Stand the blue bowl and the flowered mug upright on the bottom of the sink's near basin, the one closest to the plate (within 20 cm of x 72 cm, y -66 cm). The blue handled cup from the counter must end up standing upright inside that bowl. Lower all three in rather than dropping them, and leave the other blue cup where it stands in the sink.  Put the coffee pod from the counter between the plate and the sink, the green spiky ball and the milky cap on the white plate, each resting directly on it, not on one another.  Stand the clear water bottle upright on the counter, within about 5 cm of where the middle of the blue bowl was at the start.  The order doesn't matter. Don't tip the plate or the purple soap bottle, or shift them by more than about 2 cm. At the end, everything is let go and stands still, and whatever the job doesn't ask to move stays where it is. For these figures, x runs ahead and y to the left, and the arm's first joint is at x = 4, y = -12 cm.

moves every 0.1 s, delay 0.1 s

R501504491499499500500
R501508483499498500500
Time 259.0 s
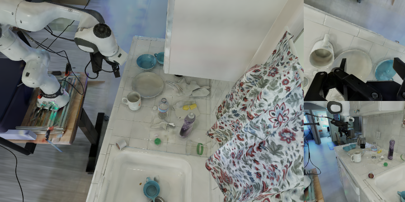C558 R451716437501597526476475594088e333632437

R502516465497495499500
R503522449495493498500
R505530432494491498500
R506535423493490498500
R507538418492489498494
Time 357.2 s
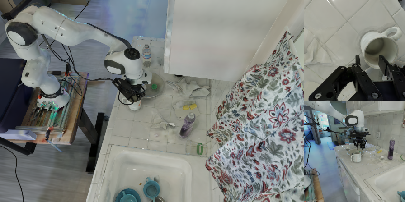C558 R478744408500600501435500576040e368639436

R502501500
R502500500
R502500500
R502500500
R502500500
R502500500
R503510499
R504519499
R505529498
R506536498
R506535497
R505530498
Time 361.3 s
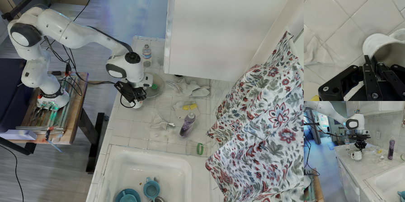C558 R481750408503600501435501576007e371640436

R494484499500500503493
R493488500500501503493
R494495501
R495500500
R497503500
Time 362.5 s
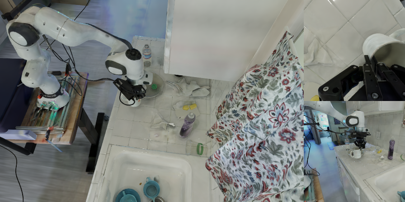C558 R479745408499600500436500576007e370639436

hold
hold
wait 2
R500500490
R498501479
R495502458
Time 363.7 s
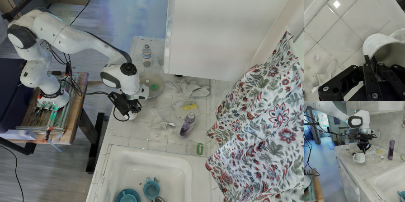C558 R473747383498600498437500578007e372641431

R497508412502497498493
R498508412503498498493
R500508412503498499493
R501508412503497499493
R506508411503497500493
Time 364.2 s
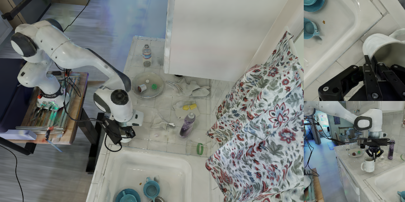C558 R467749348500600497437502578007e379647421

R511509410503497500493
R528512415503497500493
R541515423503497500493
R542516445504497499493
R540539463503496498493
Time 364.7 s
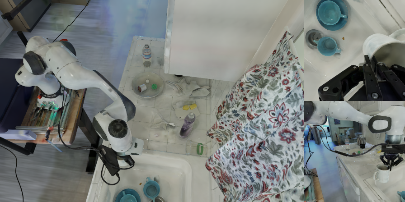C558 R469752318498600498438500579007e390662406

R534558476503496497493
R523579488503496498493
R514591493503497498493
R511592493502497497493
R508588494502498496493
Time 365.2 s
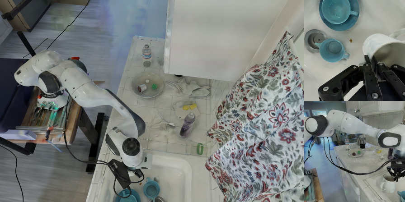C558 R476775311496600498437499577007e398682397

R508573495503498495493
R508560495503498495493
R508544495503498495493
R508534494502499495493
R508525495502499495493
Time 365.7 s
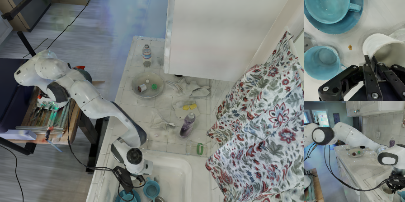C558 R476801311495600498436498577007e401696394

R508521496502499495493
R508517497502499495493
R507514497503499495493
R506510497503499495493
R506507496503500495493
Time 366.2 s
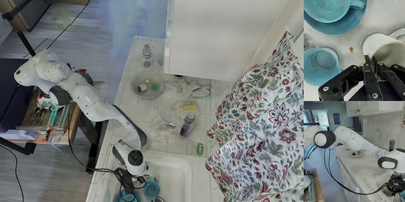C558 R477807311495600498436498577007e402700393

R505505497503500495493
R505504497503500495493
R505505498503499495523
R505505499503499495523
R504504498502499496522
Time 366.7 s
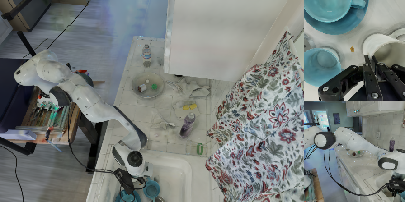C558 R478807310497600499436499577013e401702392

R501505499501499497513
R500506500
R500506502
R499504503
R499501502
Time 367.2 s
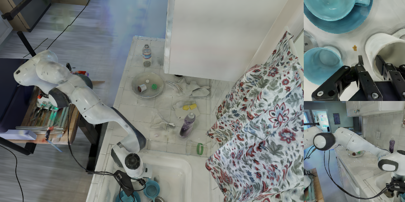C558 R479809309501600500435500576030e401702391

hold
R499498501
R498498501
R498498501
R498498501
R498498501
R498498501
R498498501
R498498501
R497499500
R498499500
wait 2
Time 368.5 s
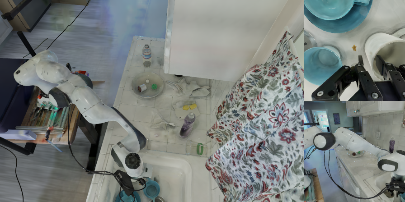C558 R478809310500600500435500576030e401702392

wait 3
R500489500
R500479500
R500456500500501501514
R499438501501500501514
R497423504502500502537
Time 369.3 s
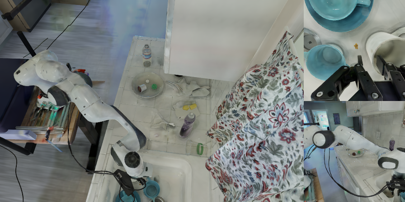C558 R479802309501600499435502576037e400698392

R494415506502500502528
R492425506502500503539
R490438506502500503532
R490460505501500504527
R491477504501500504519
